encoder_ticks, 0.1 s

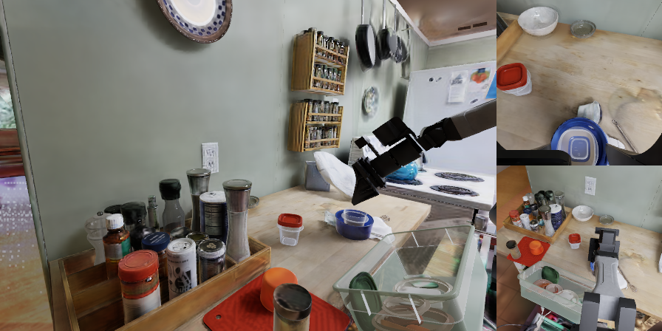R joints 16 72 43 -12 0 -1, 323 93 115, 72 21 -66, 28 -96 0, 74. Camera 60 764 336, 74 -65 -19, -66 -75 1
2229,2865,2535,1911,2044,2042,74

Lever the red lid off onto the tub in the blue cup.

2288,2901,2583,1933,2063,2057,74
